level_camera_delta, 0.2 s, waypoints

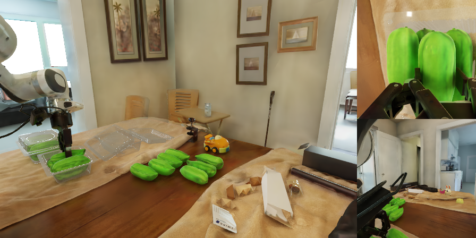R -431 357 790, 22 88 -42, -57 46 68, 49. Camera 435, 0 27 96, 100 2 0

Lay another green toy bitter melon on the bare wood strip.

R490472511499500500460
